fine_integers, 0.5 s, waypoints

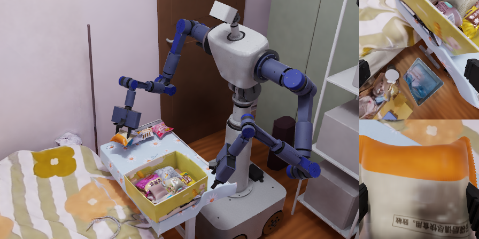R 602 -195 118, 43 23 -87, 48 -88 0, 61. L 471 413 213, 32 -27 -91, -64 -76 0, 82. Camera 1245 1294 1315, -46 -68 -56, -83 56 0
60181,-19479,11759,-28365,-7241,-7433,6118,47074,41318,21298,27559,-10087,6084,8174

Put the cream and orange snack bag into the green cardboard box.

56497,-2199,17437,-26167,-11341,-7022,5826,47146,41049,21329,27557,-10099,6069,8198
